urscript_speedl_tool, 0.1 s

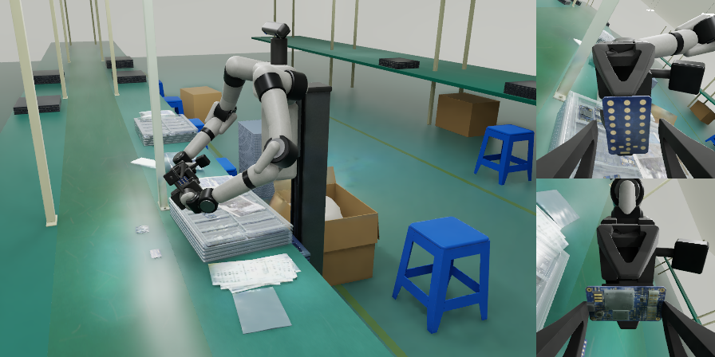R -299 636 1683, 21 6 -98, -55 -82 -17, 59. L -293 633 1661, -21 -5 98, 81 -57 15, 49. Base. Camera 853, 0 34 94, 100 0 0

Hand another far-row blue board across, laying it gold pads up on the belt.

speedl(in_tool([0.000, 0.000, 0.000, 0.00, 0.00, 0.00]), a=5) # right
rq_move(101) # right
speedl(in_tool([-0.003, -0.007, 0.013, 0.00, 0.00, 0.00]), a=5) # left
rq_move(114) # left
set_base([0.000, 0.000, 0.00])
